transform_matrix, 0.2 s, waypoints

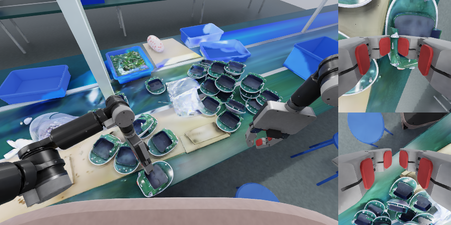R 369 -398 191, 0 1 -100, 26 97 1, 20. L 307 100 36, -24 -19 -95, -77 -56 31, 14. Base. Camera 77 1 808, 61 -2 -79, -1 -100 1
right matrix: -0.966 0.259 -0.002 0.369 0.258 0.966 0.006 -0.398 0.004 0.006 -1.000 0.191; gripper: 0.020
left matrix: 0.588 -0.771 -0.243 0.307 -0.809 -0.557 -0.189 0.100 0.011 0.308 -0.951 0.036; gripper: 0.014
base: 0.000 0.000 0.000

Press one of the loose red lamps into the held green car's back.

right matrix: -0.966 0.258 -0.002 0.369 0.258 0.966 0.007 -0.398 0.004 0.006 -1.000 0.191
left matrix: 0.588 -0.772 -0.243 0.307 -0.809 -0.557 -0.189 0.099 0.011 0.308 -0.951 0.035; gripper: 0.013
base: 0.000 0.000 0.001
